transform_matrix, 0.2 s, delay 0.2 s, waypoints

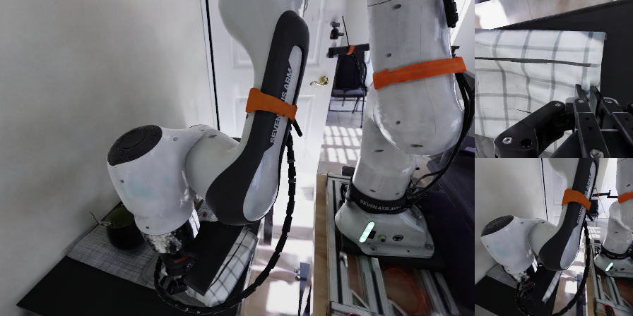R 359 287 82, -4 -7 -100, 20 98 -8, 10. Camera 175 506 552, 28 -79 -54, -95 -30 -4
matrix: -0.979 0.199 -0.037 0.359 0.202 0.977 -0.073 0.287 0.021 -0.079 -0.997 0.082; gripper: 0.010

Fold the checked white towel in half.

matrix: -0.983 0.184 -0.011 0.367 0.185 0.981 -0.052 0.289 0.001 -0.053 -0.999 0.092; gripper: 0.000
